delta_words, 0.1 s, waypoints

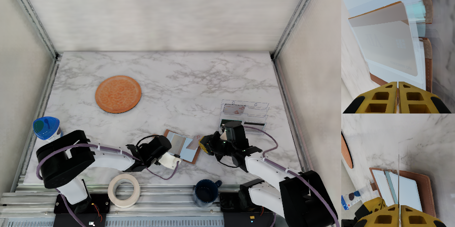R 135 899 388, -64 64 42, 45 76 -47, 0. L -13 927 388, 36 73 59, -42 69 -60, 0. Camera 944, 1 86 51, 100 -1 0

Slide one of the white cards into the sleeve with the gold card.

R left 28 up 20 near 12 tipaway 9 ccw 7 tipleft 6 close 1 L left 2 down 8 near 4 tipnear 1 cw 1 tipleft 1 open 1
